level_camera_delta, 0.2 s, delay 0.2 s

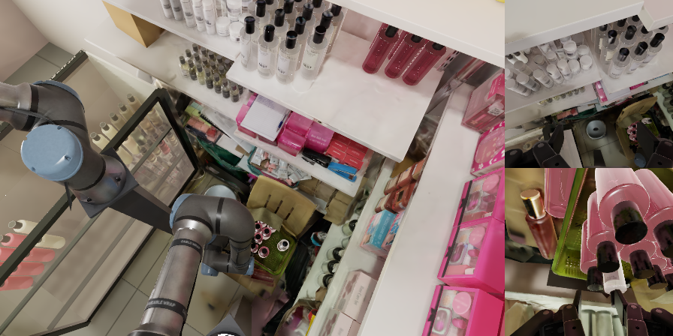R 17 1372 102, 68 72 -12, 17 0 99, 44. L -211 343 537, 35 89 29, 65 -1 -76, 88. Camera 645, 0 93 37, 100 0 0

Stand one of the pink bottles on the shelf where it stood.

R516518496500500500499
